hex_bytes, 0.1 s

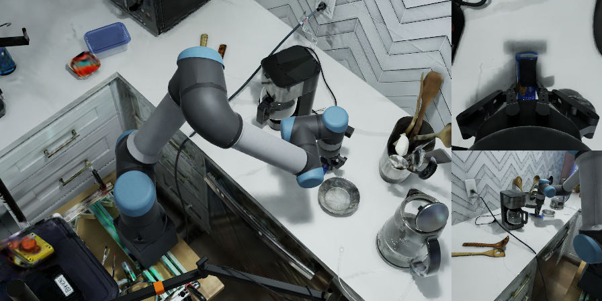R 327 1620 935, 3 100 6, 83 0 -55, 41. Camera 1645, 0 85 52, 100 0 0

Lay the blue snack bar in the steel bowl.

80A807775800800800FD8
